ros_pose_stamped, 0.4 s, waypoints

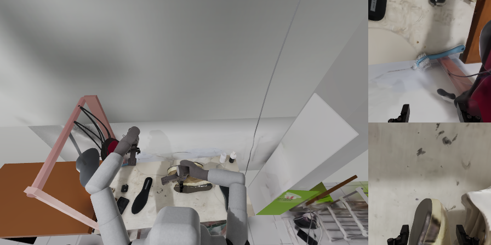R 412 9 77, 0 15 -99, 98 20 3, 69. L 578 344 288, 16 34 -93, -15 94 31, 70. Camera -63 -34 1227, 71 -1 -71, -3 -100 -2
right_pose: {position: {x: 0.4122, y: 0.0093, z: 0.0768}, orientation: {x: -0.629, y: -0.774, z: -0.055, w: 0.048}}
right_gripper: {position: 0.0692}
left_pose: {position: {x: 0.5777, y: 0.3436, z: 0.2878}, orientation: {x: -0.062, y: 0.980, z: 0.166, w: 0.093}}
left_gripper: {position: 0.0699}

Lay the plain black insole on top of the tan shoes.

right_pose: {position: {x: 0.4099, y: 0.0043, z: 0.1300}, orientation: {x: -0.624, y: -0.778, z: -0.051, w: 0.050}}
right_gripper: {position: 0.0700}
left_pose: {position: {x: 0.5777, y: 0.3437, z: 0.2878}, orientation: {x: -0.061, y: 0.980, z: 0.166, w: 0.092}}
left_gripper: {position: 0.0701}
